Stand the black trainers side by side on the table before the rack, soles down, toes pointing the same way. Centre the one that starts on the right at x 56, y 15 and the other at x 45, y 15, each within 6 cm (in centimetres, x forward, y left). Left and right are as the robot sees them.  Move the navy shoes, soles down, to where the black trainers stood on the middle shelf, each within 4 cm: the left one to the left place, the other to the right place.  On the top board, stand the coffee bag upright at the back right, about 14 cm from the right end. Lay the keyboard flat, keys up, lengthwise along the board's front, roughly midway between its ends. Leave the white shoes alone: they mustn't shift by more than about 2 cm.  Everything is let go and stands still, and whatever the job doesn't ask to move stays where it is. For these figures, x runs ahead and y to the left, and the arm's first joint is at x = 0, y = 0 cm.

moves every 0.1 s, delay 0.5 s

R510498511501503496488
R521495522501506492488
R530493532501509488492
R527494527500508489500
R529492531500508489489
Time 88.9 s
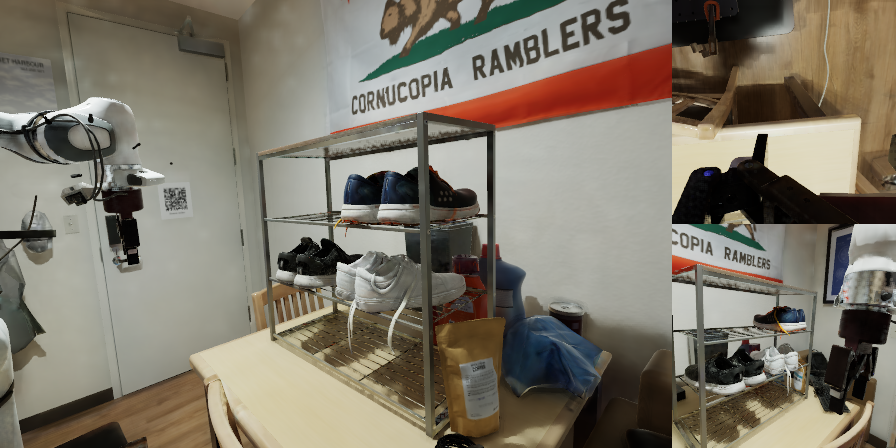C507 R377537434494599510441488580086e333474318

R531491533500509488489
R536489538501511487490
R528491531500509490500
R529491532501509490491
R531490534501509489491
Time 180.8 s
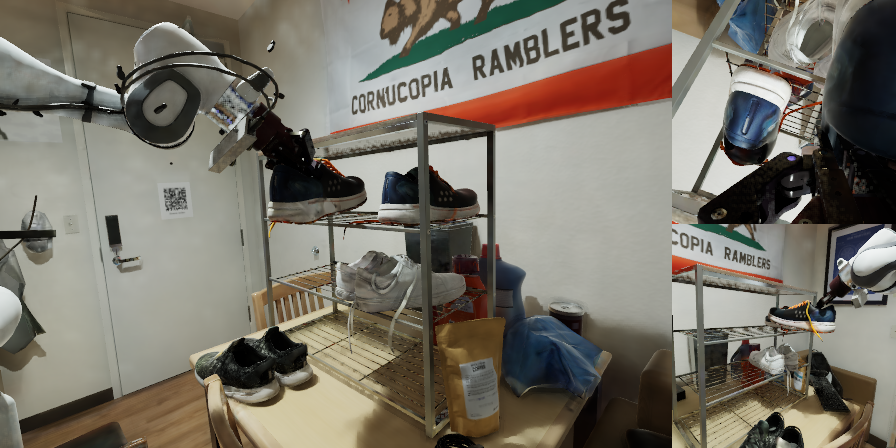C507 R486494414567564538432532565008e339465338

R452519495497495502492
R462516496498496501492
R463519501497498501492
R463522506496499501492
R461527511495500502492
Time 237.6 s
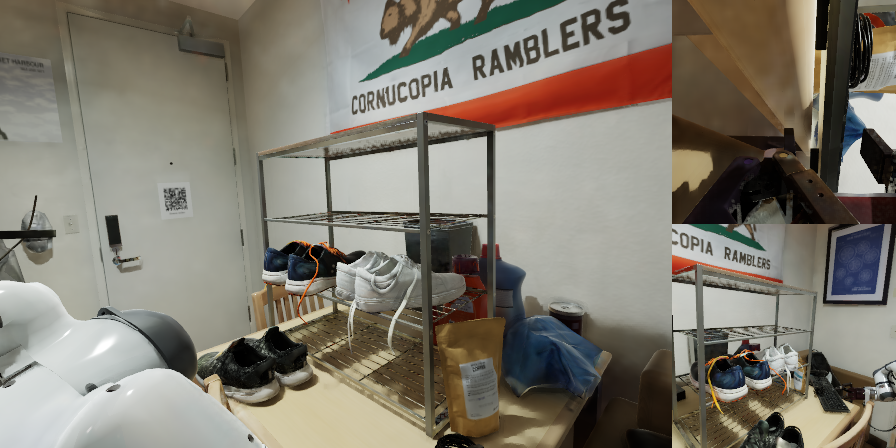C507 R550624349530512595508401510052e438545313

R512503503501503497500
R511503502501503497500
R510501502501503497484
R510500502501503497484
R510498502501503497473
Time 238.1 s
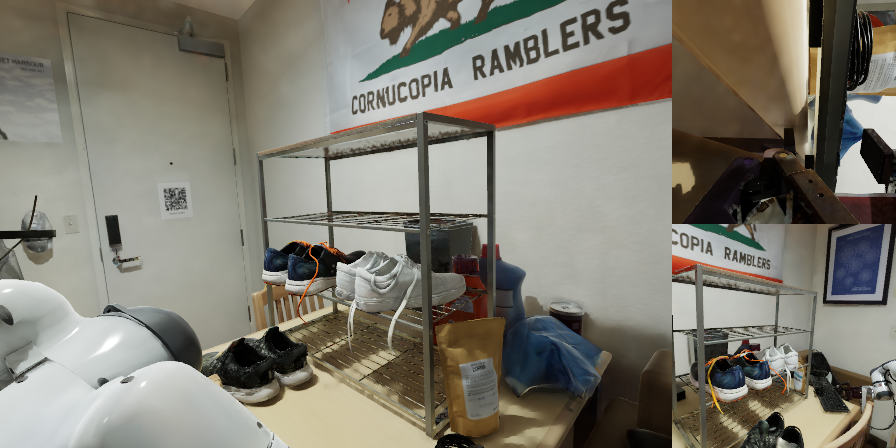C507 R552623352530511595507401510052e439545315

R509497503502503497483
R509497502501503497472
R508497501501503498479
R508497499501503498480
R508498499501503498482
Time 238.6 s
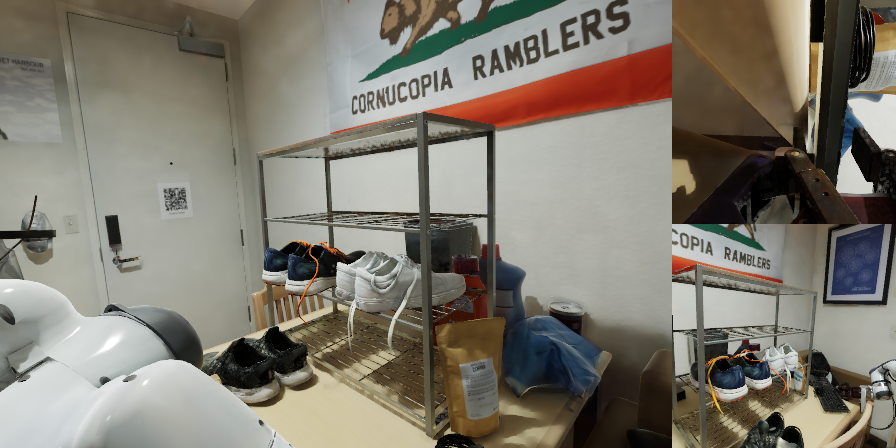C507 R552623352531512594507401510037e439545315

R508498499501503498482
R508498499501503498482
R508498499501503498490
R508498499501503498490
R507499498501503498490
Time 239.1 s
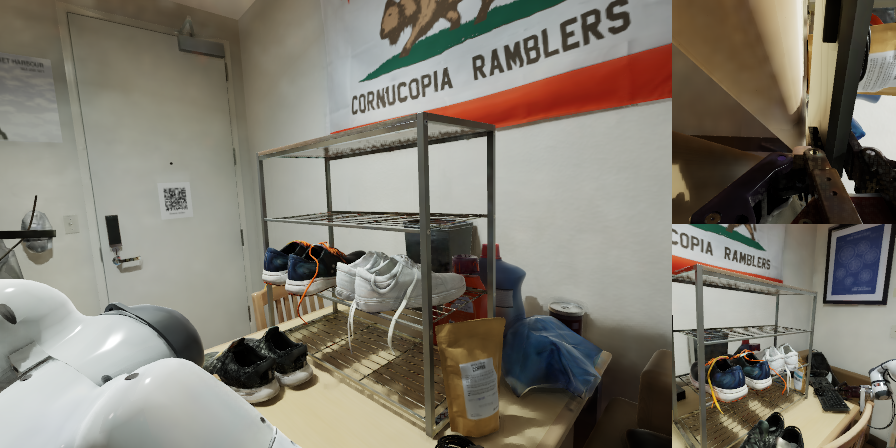C507 R553623353530511595507401509018e439545315

R506499498501502498490
R505499498
R503500498
R503500498
R502500498
R502499498
R502499498
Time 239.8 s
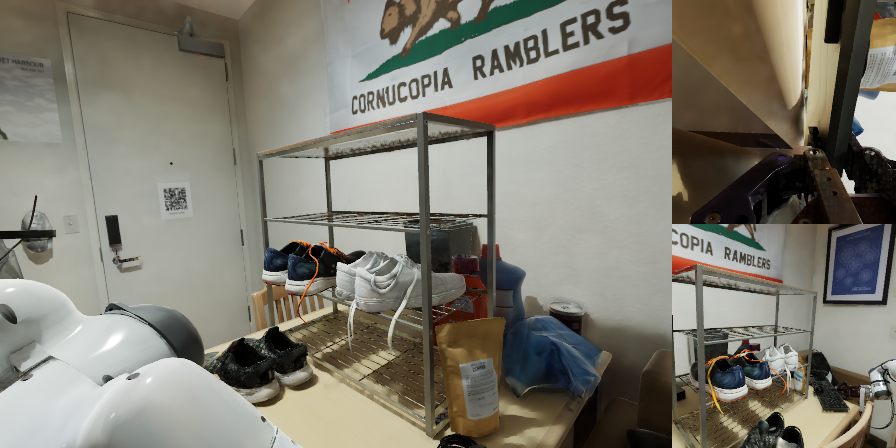C507 R554622353532510594505401509018e439545315

R501499498
hold
hold
hold
hold
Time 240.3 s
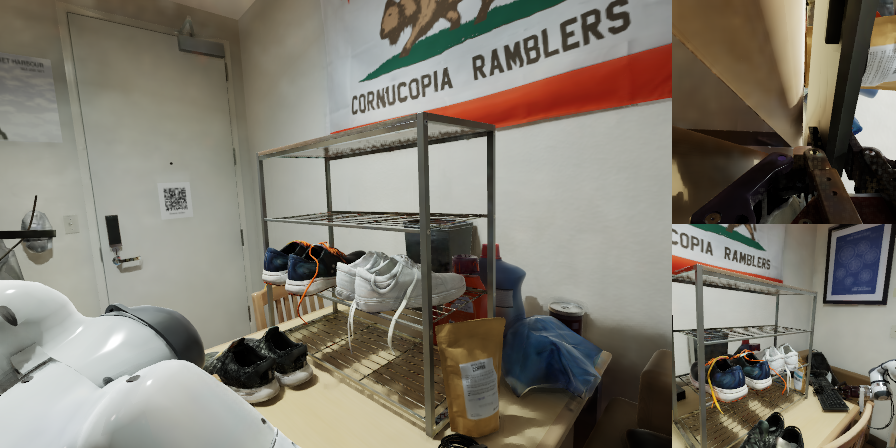C507 R554622353533510594505400509018e439545315

hold
hold
hold
R496488497
R493476493
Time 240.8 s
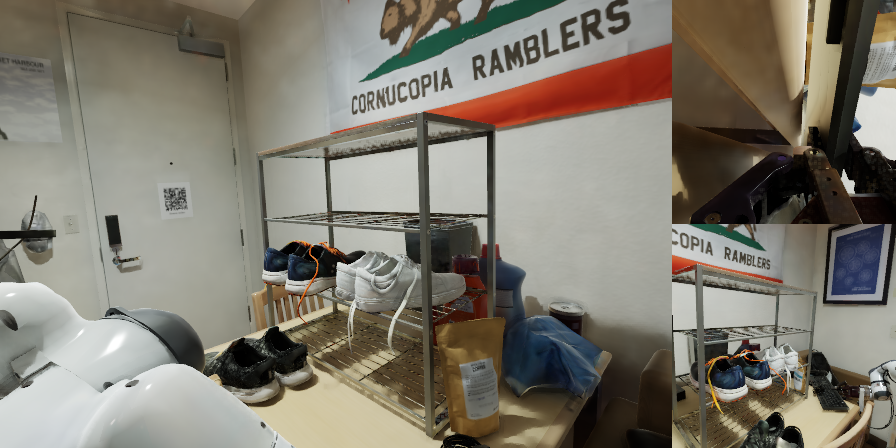C507 R555622352534509594504400508018e439546315

R491465492500500501490
R487456494
R481446499499500502490
R477440504
R474435506499502502490
R473432505498504502490
R471431505497506501490
R468431506496507501490
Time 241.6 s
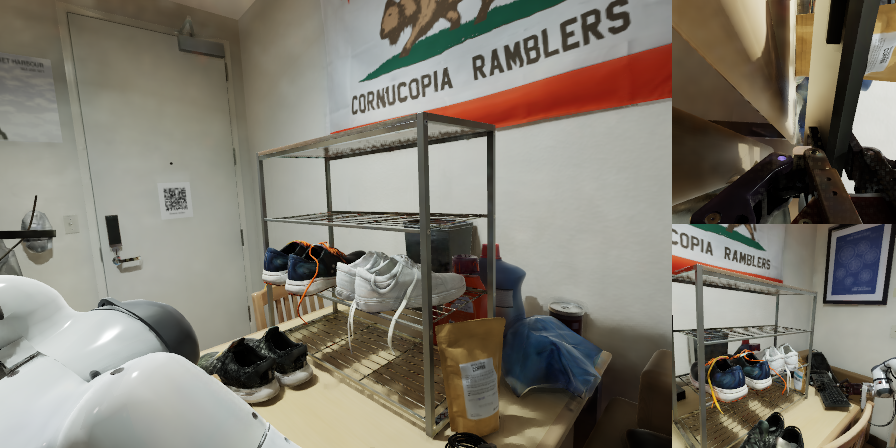C507 R555617348535510593503400509018e438541314

R464430508496508500490
R461430510496509500490
R456430512496509500490
R453430512496509501490
R449430513497509501490
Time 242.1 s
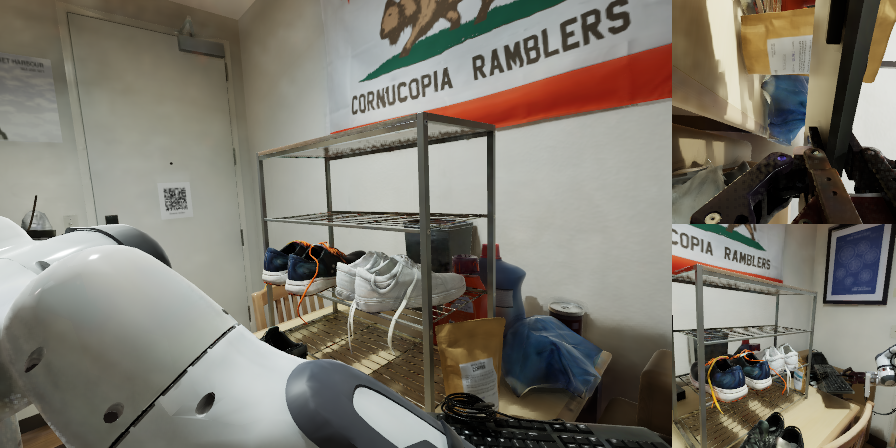C507 R553595347537510592503401510018e434519312

R447430513497509501490
R445430514497510500490
R444431514497510501490
R442432515497510501490
R441433515498510501490
